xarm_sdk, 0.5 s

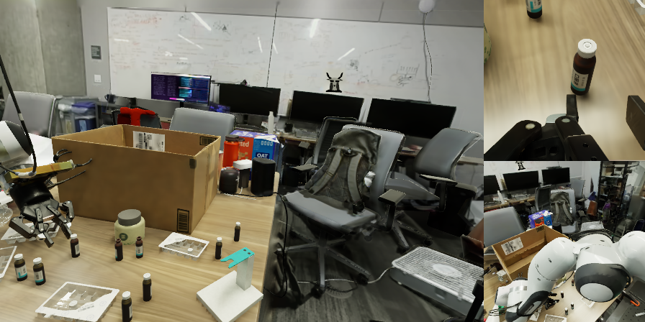R 473 244 44, -20 -75 -63, -97 24 2, 38. Camera 27 -302 449, 95 17 -27, 20 -97 9
arm.set_servo_cartesian([472.9, 243.6, 44.0, 178.4, -51.2, -102.7])
arm.set_gripper_position(385)

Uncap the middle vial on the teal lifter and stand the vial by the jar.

arm.set_servo_cartesian([479.1, 233.4, 49.3, 179.9, -52.8, -101.3])
arm.set_gripper_position(389)
